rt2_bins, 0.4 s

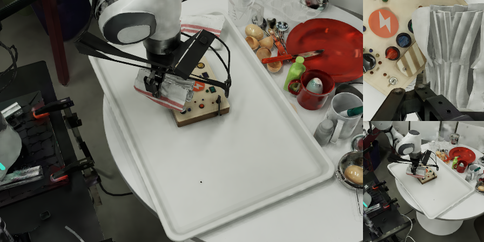R 450 -10 106, -1 0 -100, -78 -62 1, 59. Camera 201 -725 1060, 22 52 -83, 92 -39 0

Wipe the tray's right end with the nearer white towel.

0 130 89 128 128 128 105 178
